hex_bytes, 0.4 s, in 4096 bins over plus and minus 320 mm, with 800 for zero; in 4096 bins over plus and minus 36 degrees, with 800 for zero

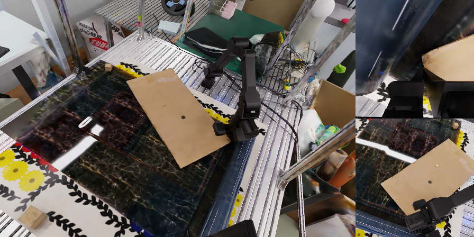R 350 782 513, -1 100 2, -98 0 -19, 0. Camera 797, 11 79 60, 99 -13 0

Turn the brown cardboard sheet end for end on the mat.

8468867FE8048018BAFFF
